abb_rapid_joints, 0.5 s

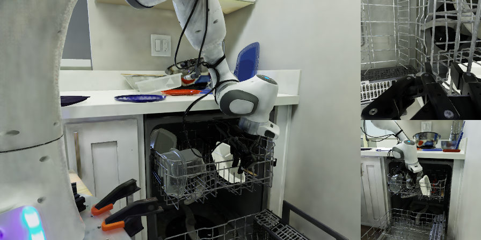R joints 25 58 -14 -93 59 147 -19, 648 173 -249, 7 31 -95, 22 92 32, 31. Camera 2 -328 93, 59 78 -20, 80 -60 0
MoveAbsJ [25.2,57.7,-14.0,-93.3,58.9,147.0,-18.7], vmax, fine, tool0;
g_MoveTo 31.4;

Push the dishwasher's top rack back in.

MoveAbsJ [26.2,60.9,-14.2,-87.8,58.4,146.4,-13.6], vmax, fine, tool0;
g_MoveTo 32.2;
